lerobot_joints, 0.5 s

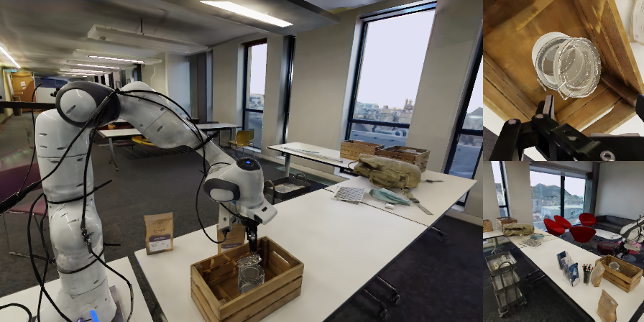R joints 2 0 -25 -137 26 144 -10, 499 -170 213, 23 18 -96, 52 81 27, 88. Camera 14 -739 717, 58 77 -26, 80 -59 3
{"j1.pos": 2.4, "j2.pos": 0.5, "j3.pos": -25.3, "j4.pos": -137.0, "j5.pos": 26.4, "j6.pos": 143.6, "j7.pos": -9.5, "grip.pos": 100}

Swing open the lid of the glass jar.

{"j1.pos": -5.0, "j2.pos": 13.0, "j3.pos": -26.5, "j4.pos": -121.5, "j5.pos": 38.2, "j6.pos": 118.0, "j7.pos": -40.7, "grip.pos": 100}
